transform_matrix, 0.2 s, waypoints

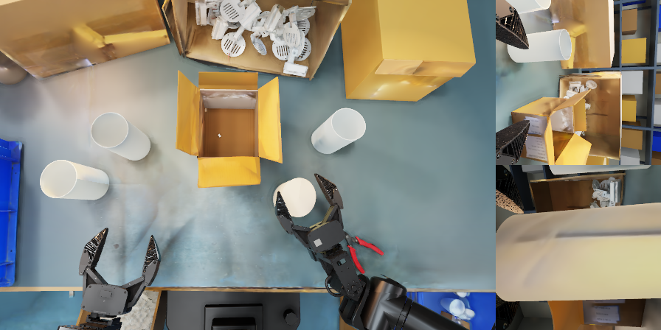R 384 -139 200, 90 42 3, -42 90 2, 92. L 278 221 219, 96 -16 -22, -16 -99 2, 92. Camera 308 1 871, 16 -5 -99, 0 -100 5
right matrix: 0.023 -0.425 0.905 0.384 0.033 0.905 0.424 -0.139 -0.999 0.021 0.035 0.200; gripper: 0.092
left matrix: 0.215 -0.161 0.963 0.278 -0.019 -0.987 -0.161 0.221 0.976 0.017 -0.215 0.219; gripper: 0.092

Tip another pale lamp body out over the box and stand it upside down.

right matrix: -0.031 -0.452 0.891 0.393 0.119 0.884 0.453 -0.164 -0.992 0.120 0.026 0.218
